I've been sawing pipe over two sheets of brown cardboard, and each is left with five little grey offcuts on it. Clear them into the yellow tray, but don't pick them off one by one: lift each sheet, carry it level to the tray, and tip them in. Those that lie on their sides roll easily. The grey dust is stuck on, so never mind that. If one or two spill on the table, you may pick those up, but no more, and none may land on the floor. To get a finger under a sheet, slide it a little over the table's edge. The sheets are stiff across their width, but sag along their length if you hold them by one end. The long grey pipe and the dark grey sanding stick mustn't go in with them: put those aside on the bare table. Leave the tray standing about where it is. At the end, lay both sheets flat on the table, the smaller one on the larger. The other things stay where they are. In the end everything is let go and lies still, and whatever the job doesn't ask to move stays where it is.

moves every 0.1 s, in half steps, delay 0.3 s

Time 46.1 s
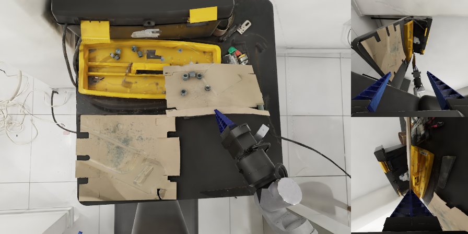C584 R547672268462540584494589455001e606616157 L446666181534529590499405531102e402583120

R499486508492498497499
R499488506494500499499
R501490506494500499499
R500494504
R501492506496500498499
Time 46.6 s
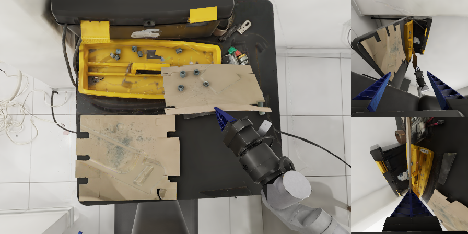C584 R546669269462547579496585448001e616606169 L446666181534529590499405531102e402583120

R502492506492500499499
R501492506
hold
hold
hold
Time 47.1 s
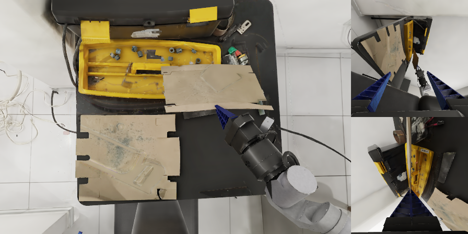C584 R546667270462551577497583444001e619601175 L446666181534529590499405531102e402583120

hold
hold
hold
hold
R491504493502498502499
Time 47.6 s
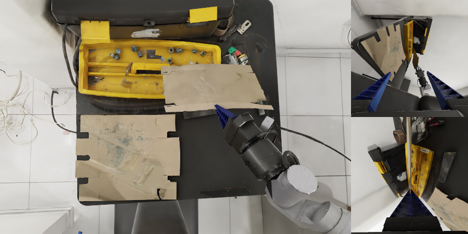C584 R546667270462551577497582443001e618602174 L446666181534529590499405531102e402583120

R483506485506494501499
R467514469512488499499
R458520459516482499499
R467520465510486501499
R471520468510488499499
R456520460516484499499
R454524456514484501499
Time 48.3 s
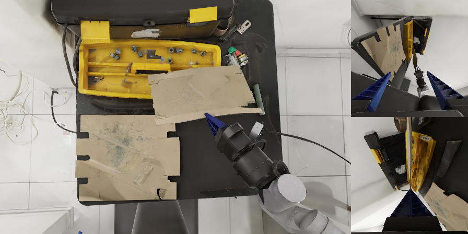C584 R537671263453544577503587452001e613610165 L446666181534529590499405531102e402583120

R460524457514484501499
R458522455516484501499
R460524455514484501499
R460524453510486499499
R462522451508488499499
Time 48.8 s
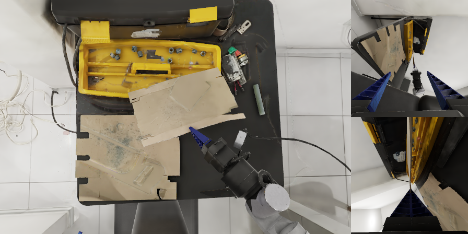C584 R524675251440532573509594467001e601619153 L446666181534529590499405531102e402583120

R457520447506486501499
R459522447504488502499
R459520443504488502499e455510468
R457520439502488502499e457508467
R479514468
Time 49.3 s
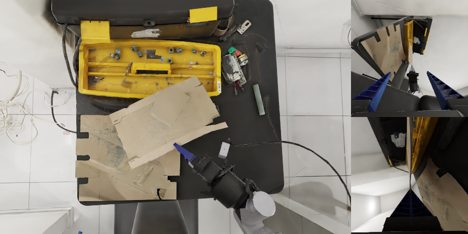C584 R513680239431526568512596476001e590625144 L446666181534529590499405531102e402583120

R477512466502494502499
R464514449504490502499
R459520439502490502499
R475512464500494502499
R473518466498494502499
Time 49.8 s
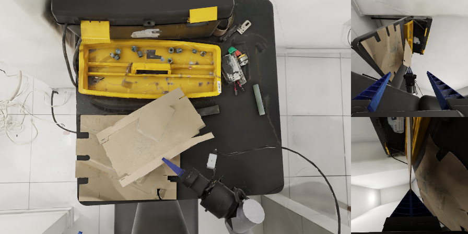C584 R504683227425522562513597480001e582626139 L446666181534529590499405531102e402583120

R462526455500490500499
R462526453500490500499
R467540469496494496499
R466558479491494493499
R477540490494496495499
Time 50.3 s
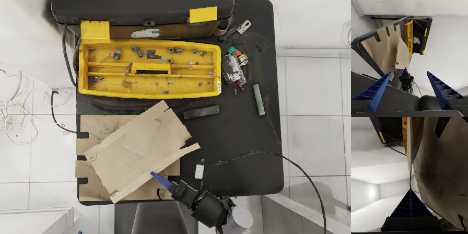C584 R495688216420521557513597482001e577627138 L446666181534529590499405531102e402583120

R488540497487500491499
R490554501481500486499
R494550499478498482499
R500544496476498480498
R502528496485498485509
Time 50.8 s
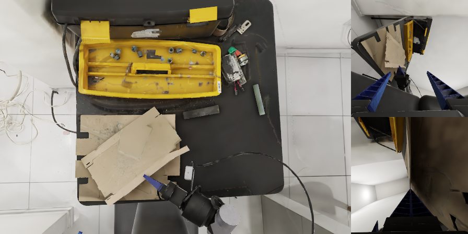C584 R490700214421534552521593471002e577630142 L446666181534529590499405531102e402583120

R500516498493498491508e531500540
R505508492496498496505
R509498491
R525496484
R536492479
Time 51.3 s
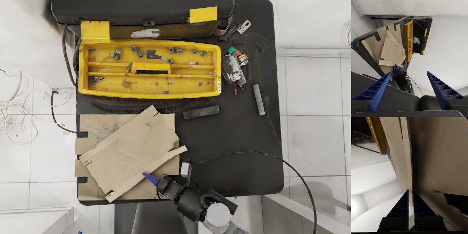C584 R490707214426549546531586459012e586630151 L446666181534529590499405531102e402583120

R544476474500500498515
R546460474500500498515
R546436472502500500538e549444466
R546420472500500500531e553432467
R542418474500500500540
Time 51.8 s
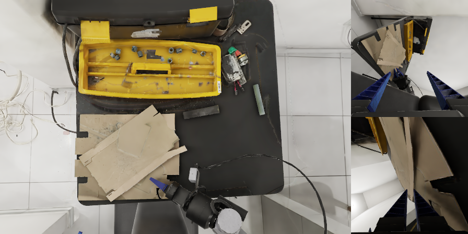C584 R499702208426549545532586459026e592623145 L446666181534529590499405531102e402583120

R538420477502500500536
R529444482500500500536
R517464491500500500519
R508484497500500500507
R504496500
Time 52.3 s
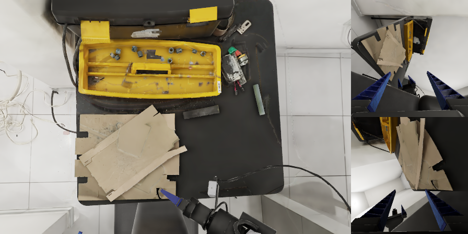C584 R509685202426549546532586459090e603609139 L446666181534529590499405531102e402583120

hold
hold
hold
hold
hold
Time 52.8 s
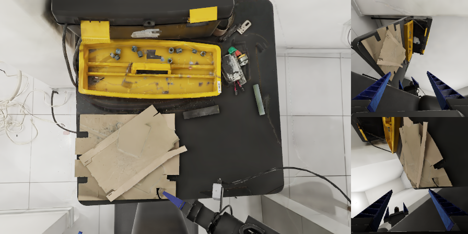C584 R510681201426549546531586459102e605605139 L446666181534529590499405531102e402583120

hold
hold
hold
hold
hold
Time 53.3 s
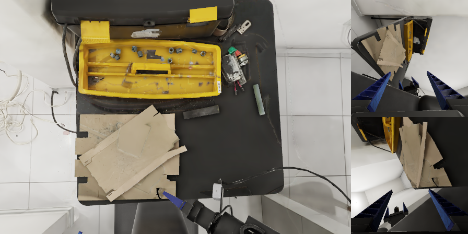C584 R510681201426549546532586459102e605605139 L446666181534529590499405531102e402583120

hold
hold
hold
hold
hold
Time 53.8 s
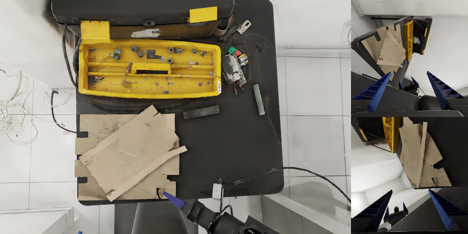C584 R510681201426549546532586459102e605605139 L446666181534529590499405531102e402583120

done
